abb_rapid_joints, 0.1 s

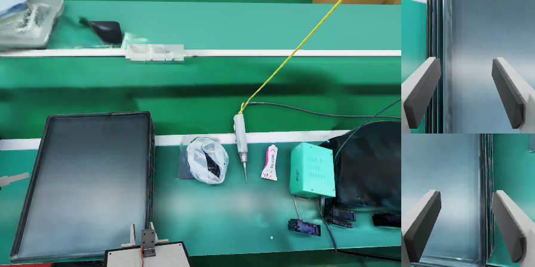R joints 136 -98 -141 -107 12 103 66, 405 50 198, 61 30 -74, 5 -94 -34, 35. L joints -112 -104 79 -122 -10 116 -4, 538 380 192, 48 -35 -80, 1 -91 41, 36. Camera 403 -68 741, 41 -5 -91, -4 -100 4
T_ROB_R: MoveAbsJ [136.3,-97.8,-141.0,-106.5,11.8,102.9,66.0], vmax, fine, tool0;
T_ROB_R: g_MoveTo 34.8;
T_ROB_L: MoveAbsJ [-112.4,-103.7,78.7,-122.2,-9.6,115.7,-3.6], vmax, fine, tool0;
T_ROB_L: g_MoveTo 35.5;

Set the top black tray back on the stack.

Stop;
